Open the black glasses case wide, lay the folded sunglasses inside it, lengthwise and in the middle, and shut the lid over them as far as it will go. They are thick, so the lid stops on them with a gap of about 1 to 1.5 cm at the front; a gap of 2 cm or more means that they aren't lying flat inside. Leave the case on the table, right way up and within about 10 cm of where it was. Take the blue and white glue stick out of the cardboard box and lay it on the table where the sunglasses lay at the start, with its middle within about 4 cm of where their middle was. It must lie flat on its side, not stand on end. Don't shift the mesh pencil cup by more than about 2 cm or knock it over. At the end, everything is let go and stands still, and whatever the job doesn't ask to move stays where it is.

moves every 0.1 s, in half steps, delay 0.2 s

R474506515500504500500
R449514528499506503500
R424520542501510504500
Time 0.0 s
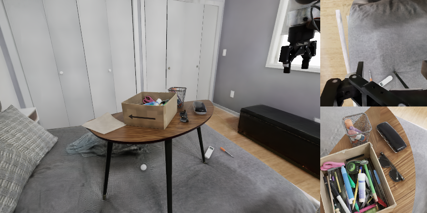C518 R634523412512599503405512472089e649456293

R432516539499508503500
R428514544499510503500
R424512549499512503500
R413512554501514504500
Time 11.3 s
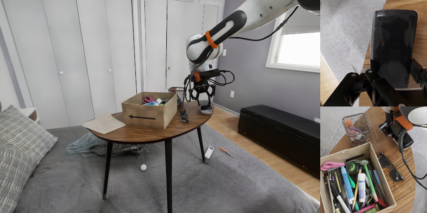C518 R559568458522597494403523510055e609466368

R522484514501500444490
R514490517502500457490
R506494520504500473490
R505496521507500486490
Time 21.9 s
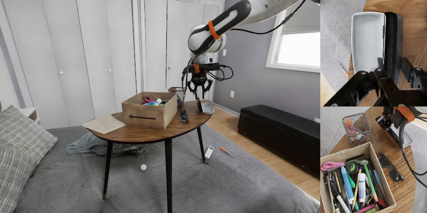C518 R552559461507600499401507511034e612463364

R498504501
hold
hold
hold
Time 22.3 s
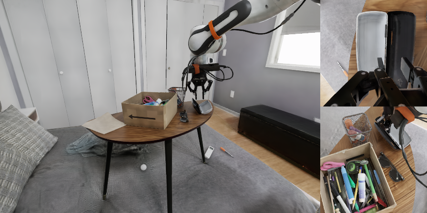C518 R552559461507600499401507511034e612463364

hold
R493460493
R488422486499500503500
R471422461500502507507
R460434438499502513507
R456460424497502514505
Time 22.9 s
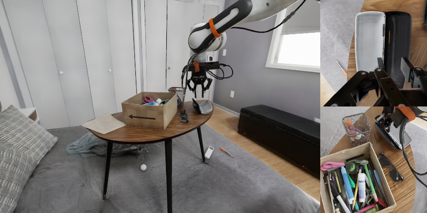C518 R550555460505600500401505511035e613462363

R455482412498504516505
R453492413501506516505
R457496418501508516505
R471498435502508511500
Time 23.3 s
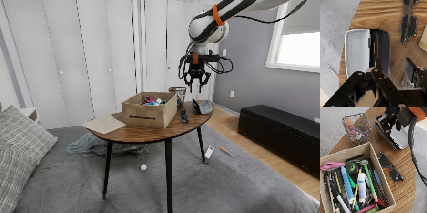C518 R543548451497600500401497510044e615458356

R476496446501506509506
R479496454501506509506
R478496460501506509505
R480496463500508507500
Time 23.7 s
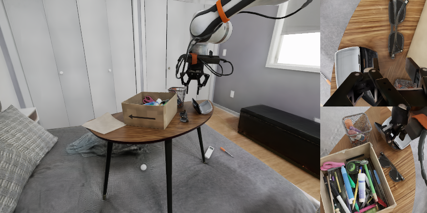C518 R538548442491600501401491510050e617455350

R482494466499508506500
R483494471499506506500
R483494475501506504500
R484496477501506504500
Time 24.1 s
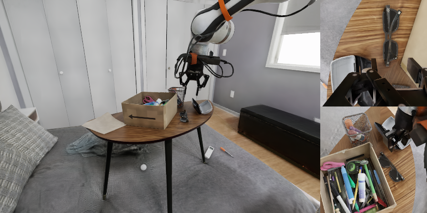C518 R535548437488599501401488511053e619453347

R484496477501506504500
R485496478499506506500
R489496483499506503500
R492496488499506503500
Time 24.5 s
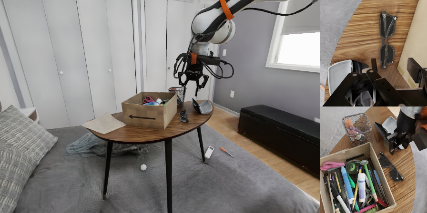C518 R533548435486599502402486511053e619453345

R493496493498506501500
R494496494498506501500
R492496496498506501500
R492496496498506501500
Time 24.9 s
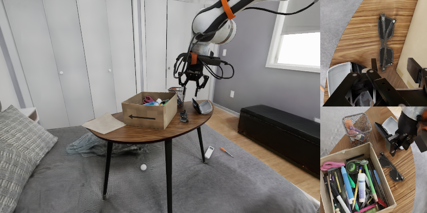C518 R533547434485599502402485511053e620453345

R493496497
R496496498
hold
hold
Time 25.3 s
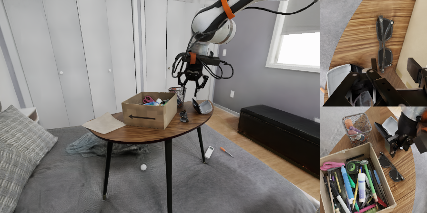C518 R532547433485599502402485513053e620452344

R502498503
hold
hold
hold
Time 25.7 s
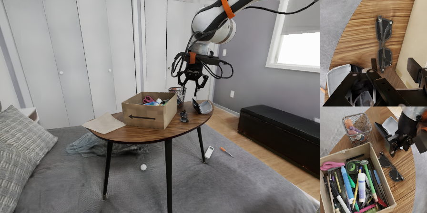C518 R532547433485599502402484514053e620452344

hold
R497530502501496502485
R493560504501492504485
R490582507501490504488
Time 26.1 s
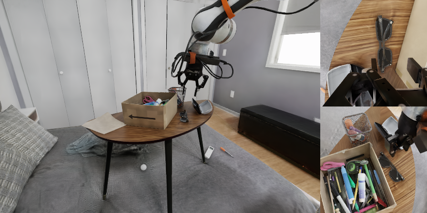C518 R532547433485599502402484514051e619453344

R488596508501490504490
R488594508501490504491
R488582508501490504491
R489566505501490504500
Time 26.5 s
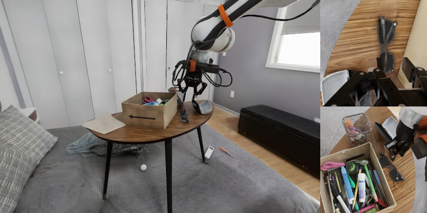C518 R531556433483598502402483512034e618453347

R489552505501492502500
R491542504501494502500
R491536504
R492532503
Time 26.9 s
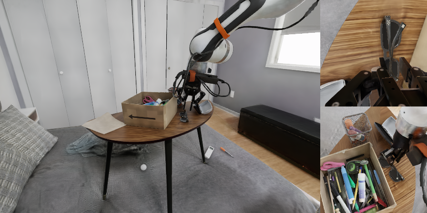C518 R530565434482598501402482510028e616455350

R492530503
R492530503
R492530503
R494528502
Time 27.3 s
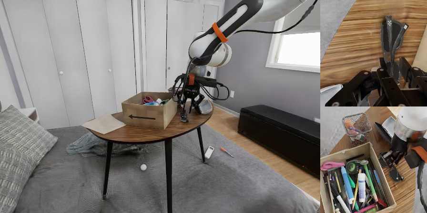C518 R529568434482598501402482510028e614456352

R494522502
R497516502
R497512502
R497512502
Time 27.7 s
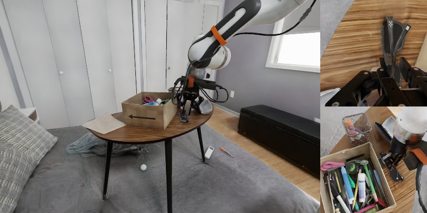C518 R529571434482598501402482510028e614457353

R497512502
R498510501
R498508501
R498504501
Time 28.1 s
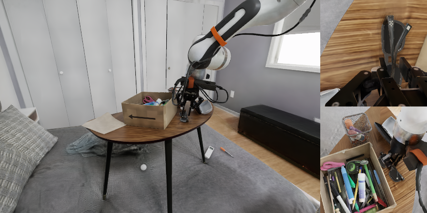C518 R529571434481598501402481508028e613457353

hold
hold
hold
hold
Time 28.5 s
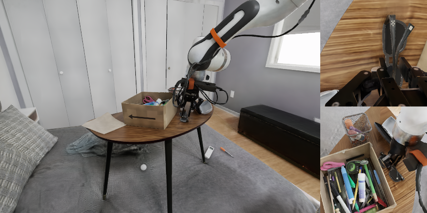C518 R528572434481598501402481507028e613457354

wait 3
R501498502500500500472
R500498500500500500472
R500498500500500500475
R500498500500500500486
R500498500500500500495
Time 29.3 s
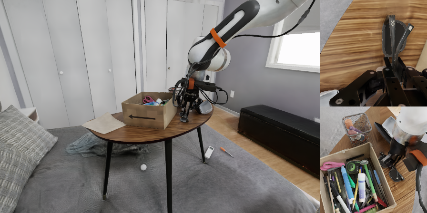C518 R528572434481598501402481507011e613457354

R500498500500500500495
R500498500500500500495
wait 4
R508456494
R518414490
R526374485
R534352479
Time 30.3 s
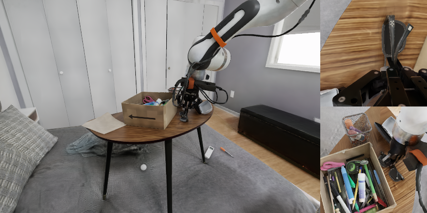C518 R528571435481598502402481507006e614457353

R552374494497500495495
R565408514497502492495
R568444529496502491495
R573478547495502486495
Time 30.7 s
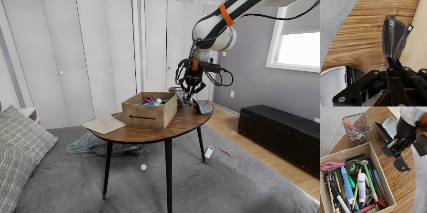C518 R532551434481598503402481507006e619453346

R576500559496500483495
R577510567498500482495
R574514573498500482495
R572516574497500481495
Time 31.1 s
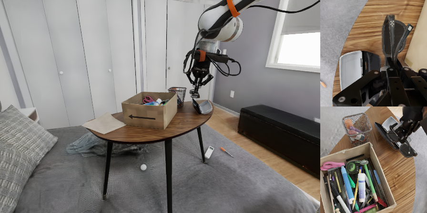C518 R543545440485599502402484509006e622452345

R567514570495500482495
R550512556497500485495
R543510548497500488495
R538510542497500488495
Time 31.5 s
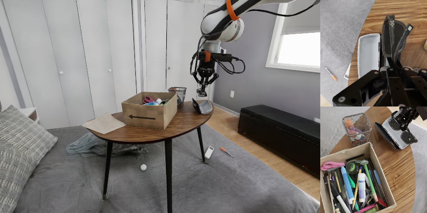C518 R553546449491600501401491510006e622453349

R536508539497500488495
R534508535498500487495
R531508532498500489495
R528508527498500489495
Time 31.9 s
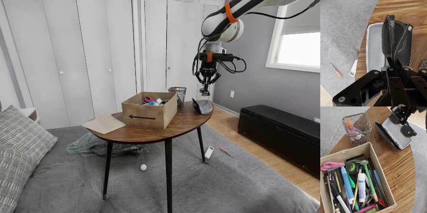C518 R558547455494600501401494511006e621455352

R526506524498498489495
R525506522498498489495
R525506522499498491495
R523506520499500491495
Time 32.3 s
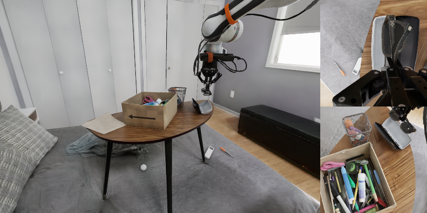C518 R560547458496600501401496511006e621456354

R521508517499500491495
R516506513497500492495
R511506509497498492495
R510506508497498492495
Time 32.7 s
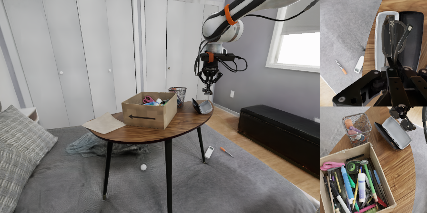C518 R562547460497600501401497511006e621456355

R510506508498498494495
R512506507498500494495
R509506506
R505504504
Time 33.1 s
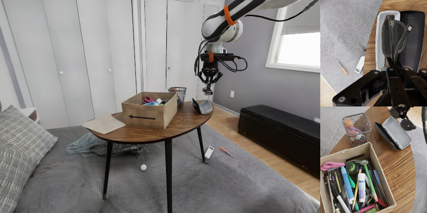C518 R563547460498600500401498511006e620456356

hold
hold
hold
hold
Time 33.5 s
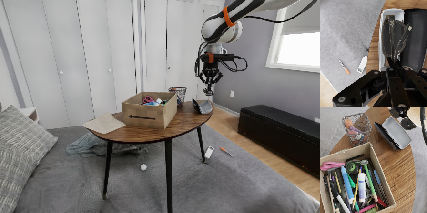C518 R564548461500600500401500511006e620457357

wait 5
R496528498
R492558498
R489576498
R488586501
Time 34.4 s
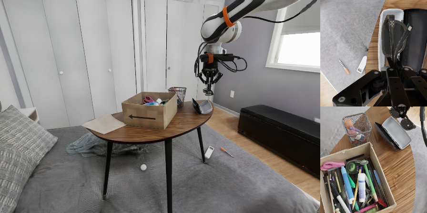C518 R563549461500600499401500511006e619457357

R489582502
R492570503
R494556502
R497544502
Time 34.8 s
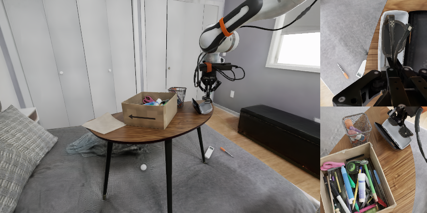C518 R562560460500600498401501510006e618459360

R498536501
R501530502
R501528502
R503526501
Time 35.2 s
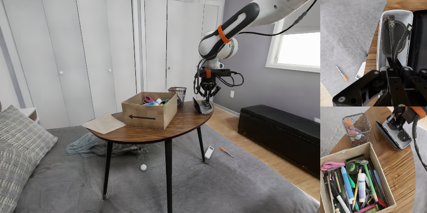C518 R562566460500600498401501510006e617460362

R504526502
R504528502
R502522503
R501518502
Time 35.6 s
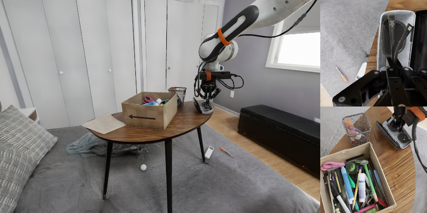C518 R562569460500600498401501510006e617461363

R499512503
R499508503
R499508503
R499508503
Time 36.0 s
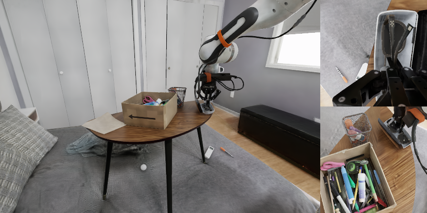C518 R563570460501600498401501510006e616461363

R501506502
R502504499
R503502498
R502502496
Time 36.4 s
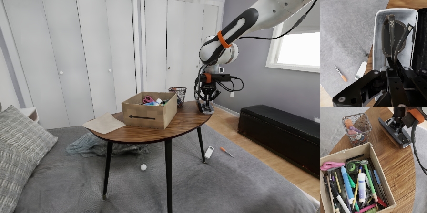C518 R562571461500600499401500511006e616461363

R502502496
R502502496
R502502496
R502502496
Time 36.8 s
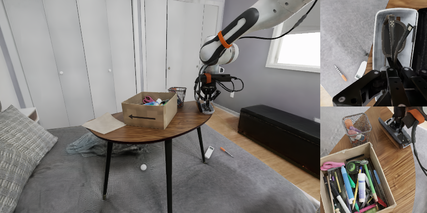C518 R562571461500600500401500511006e617461363

R502502496
R502502496
R505502497499500498514
R505502497499500498512
R505458497499498498511
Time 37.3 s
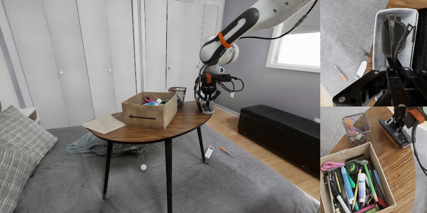C518 R562571461499600500401499511006e617460362

R501408504
R477374508500498500508
R456358510500498500509
R430396511500498500523
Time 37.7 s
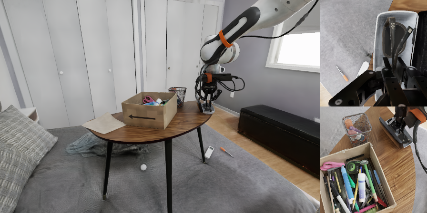C518 R563568460500600500401500511018e617460361

R417442510500498500515
R416482511497498499513
R430502514
R450516519
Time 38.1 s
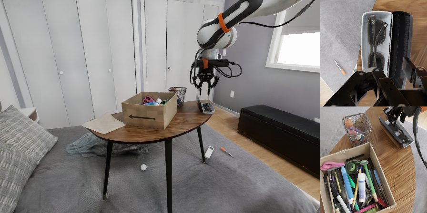C518 R556554460500600501401499511040e617459359

R467520520
R478518517
R481514515
R480510516
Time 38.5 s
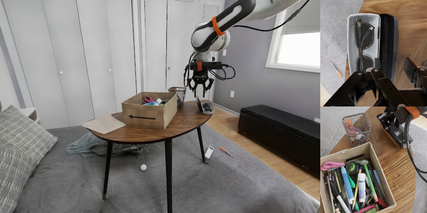C518 R551557460500600500401500510042e614461362

R480508516
R478508517
R478510517
R480506516
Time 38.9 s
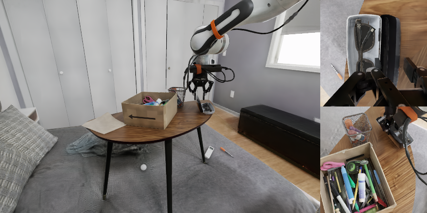C518 R551560460501600498401501510042e613462363

R480502516
R480496513
R480492513
R480492513
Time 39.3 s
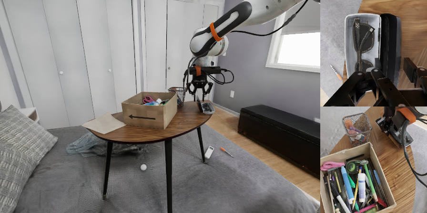C518 R551562460501600498401501510042e613462364

R480492513
R482492512
R488496511
R493498507
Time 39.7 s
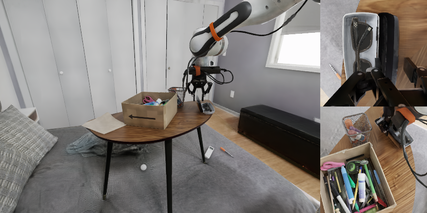C518 R550562461500600499401501510042e613463364

R498500504
hold
hold
R503500498
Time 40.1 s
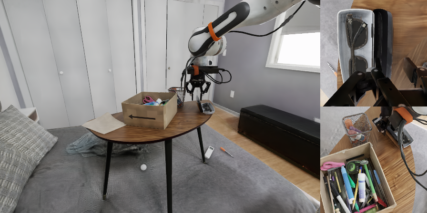C518 R548561462500600500400500510042e612463365

R505498497
R505498497
R505498497
R505498497
R505498497
R503498498
R503498498
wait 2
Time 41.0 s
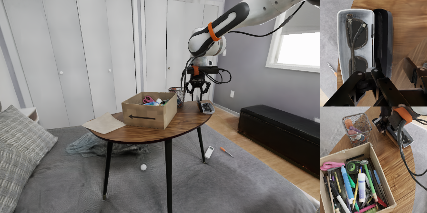C518 R548562462500600499400500510042e612464365

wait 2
R502498499500500500460
R502498499500500500460
R502498499500500500462
R502498499500500500472
R502500499501500502482
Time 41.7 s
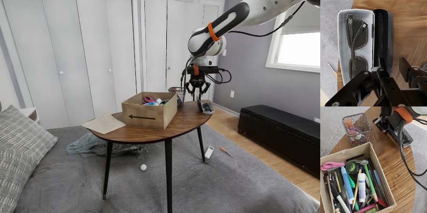C518 R548562462500600499400500510023e612464365

R502500499501500502488
R500500500501500502488
R500500500501500502488
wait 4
R500500500503500515490
R500498500504500531490
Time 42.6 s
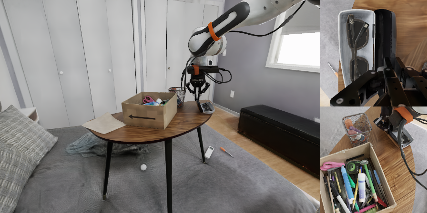C518 R548561462500600499401500510013e612463365

R502496496505500543490
R507496493504498548490
R508498487505498550490
R505500487506496552490
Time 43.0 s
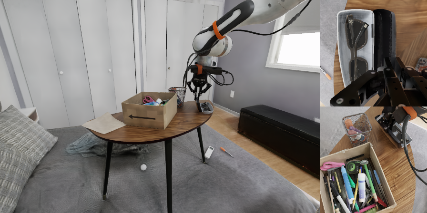C518 R548561463486599502402486511013e616461363

R503504486506496552490
R501506487506496552490
R501508487506496549490
R499508488506496549490
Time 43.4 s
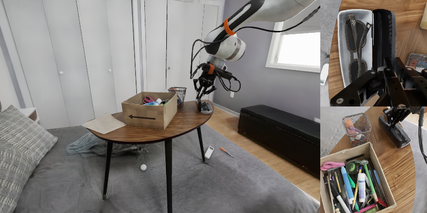C518 R550560463461592504409461511013e622458359

R498508489506496549490
R499508491508498550490
R496506493505498535490
R491504494505496521490
